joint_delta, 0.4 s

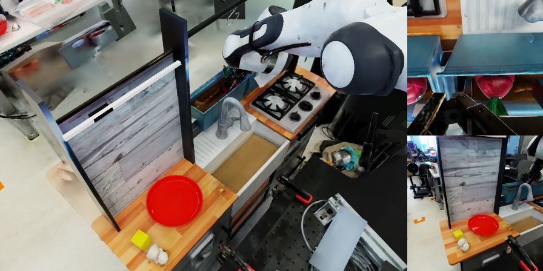R joints -25 55 -1 -83 25 155 -48, 714 -323 171, 36 2 -93, -4 100 1, 73. Camera 219 348 916, 43 -44 -79, -72 -70 0

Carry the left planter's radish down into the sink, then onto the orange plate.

R510551489568489483525499
